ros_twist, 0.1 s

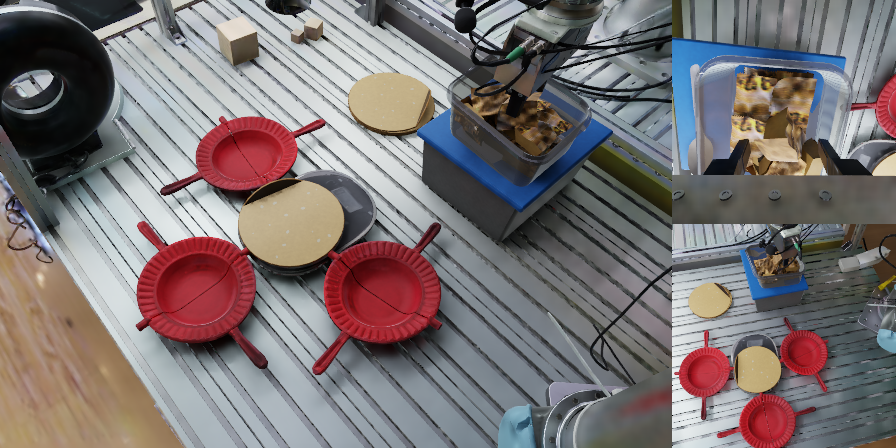R 414 -181 218, 0 0 -100, -13 99 0, 60. Camera 141 399 729, 44 -39 -81, -65 -76 2

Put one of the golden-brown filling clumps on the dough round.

twist: {linear: {x: 0.000, y: 0.000, z: -0.011}, angular: {x: 0.00, y: 0.00, z: 0.00}}
gripper: {position: 0.062}
